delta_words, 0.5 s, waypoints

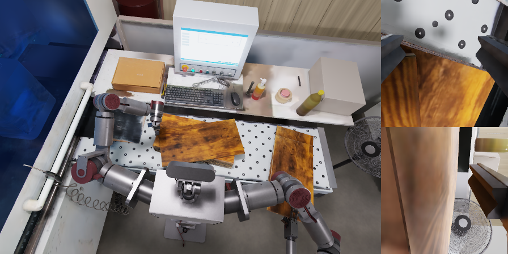R 640 1296 155, 31 23 92, 8 -97 22, 47. L -218 1249 659, -15 92 37, -15 -39 91, 66. Camera 1379, 2 89 46, 100 -2 0

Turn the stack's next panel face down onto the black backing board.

R down 6 tipnear 5 tipleft 2 open 32 L right 57 away 33 cw 6 open 1
